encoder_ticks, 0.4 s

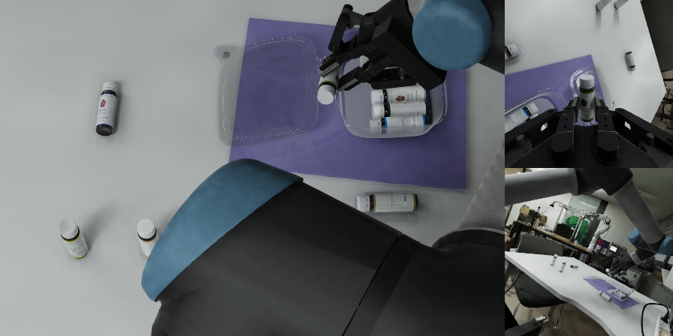R joints -210 -39 58 -92 -59 -193, 764 -140 132, 4 58 -81, 36 75 55, 22. Camera 150 -34 1007, 48 0 -88, 1 -100 0
-343,1603,2712,1005,1380,-152,22

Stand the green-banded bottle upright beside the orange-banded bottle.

-365,1568,2799,1244,1455,19,0
